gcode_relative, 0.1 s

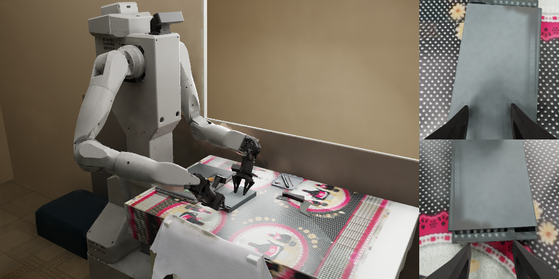R 528 -165 25, 8 65 -75, 99 -13 0, 42. L 546 -17 37, 5 -56 -82, -100 -2 -5, 41. Camera 1354 -1455 888, -53 78 -34, 83 56 0

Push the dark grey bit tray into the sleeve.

T1 G91 G1 X0.4 Y2.5 Z0.2 A0.0 B0.0 C0.0 S41.4
T2 G91 G1 X0.0 Y0.0 Z0.0 A0.0 B-0.1 C-0.3 S41.8
